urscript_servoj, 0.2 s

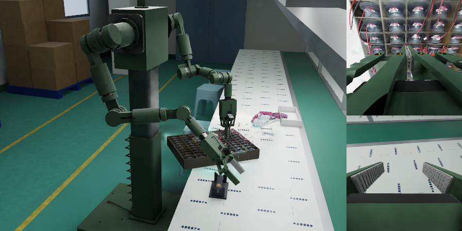R joints 112 -88 73 76 -9 -53 -158, 662 -436 189, 72 -3 -69, -3 -100 2, 85. L joints -106 -98 135 -76 -6 89 6, 486 191 92, 5 -6 -100, -79 -62 0, 1. Torso joints 368. Base. Camera 826 -1669 898, -32 88 -34, 94 34 0
servoj([1.9473, -1.5296, 1.2701, 1.3237, -0.1500, -0.9198, -2.7519]) # right
rq_move(0) # right
servoj([-1.8537, -1.7176, 2.3592, -1.3299, -0.1064, 1.5524, 0.1063]) # left
rq_move(253) # left
set_torso([0.368])
set_base([0.000, 0.000, 0.0000])

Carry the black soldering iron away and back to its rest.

servoj([-1.8777, -1.7232, 2.3495, -1.2903, -0.1174, 1.5572, 0.1118]) # left
rq_move(255) # left
set_base([0.000, 0.000, 0.0004])
